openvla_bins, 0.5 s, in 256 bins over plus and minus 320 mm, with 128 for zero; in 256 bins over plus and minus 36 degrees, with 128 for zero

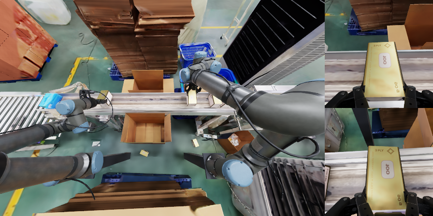R 252 -115 789, 2 74 68, -100 -1 5, 63. L -509 -67 774, 1 -23 97, 100 0 -1, 62. Camera 779, -1 -40 -92

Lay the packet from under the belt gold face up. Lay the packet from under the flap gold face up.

128 130 134 111 125 127 68 128 131 134 145 128 127 63
